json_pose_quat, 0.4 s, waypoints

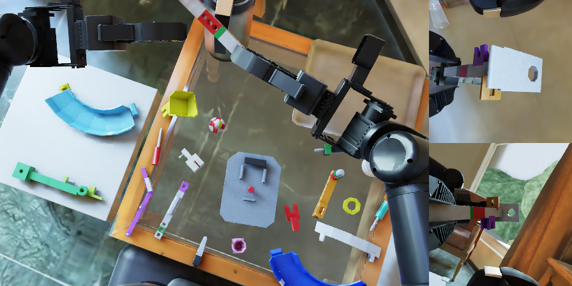R 452 64 372, 21 98 6, 43 -4 -90, 20. L 455 171 379, 30 -95 10, -38 -2 92, 31. Camera 172 16 1086, 18 6 -98, 31 -95 0
{"right": {"position": [0.452, 0.064, 0.372], "rotation": [0.689, -0.682, -0.082, -0.233], "gripper": 0.020}, "left": {"position": [0.455, 0.171, 0.379], "rotation": [0.699, 0.670, -0.025, 0.249], "gripper": 0.031}}

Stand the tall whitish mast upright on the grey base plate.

{"right": {"rotation": [0.688, -0.682, -0.081, -0.234], "gripper": 0.000}, "left": {"position": [0.372, 0.157, 0.373], "rotation": [0.609, 0.763, 0.019, 0.216], "gripper": 0.029}}
